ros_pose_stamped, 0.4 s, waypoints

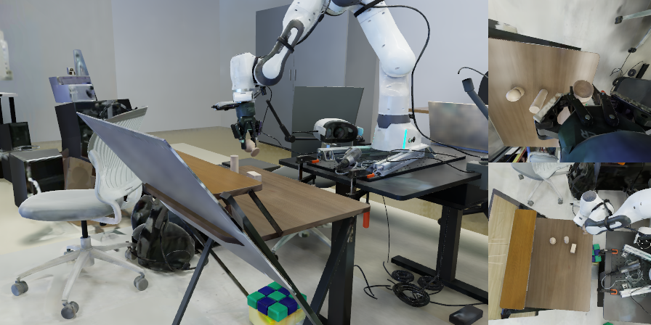R 505 -251 102, -4 11 -99, -98 -19 2, 48. Camera 1327 1075 391, -50 -83 -22, -86 52 0
pose: {position: {x: 0.5051, y: -0.2510, z: 0.1016}, orientation: {x: -0.768, y: 0.638, z: 0.051, w: 0.028}}
gripper: {position: 0.0484}

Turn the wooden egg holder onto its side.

pose: {position: {x: 0.5076, y: -0.2647, z: 0.0437}, orientation: {x: -0.756, y: 0.606, z: 0.194, w: 0.152}}
gripper: {position: 0.0080}
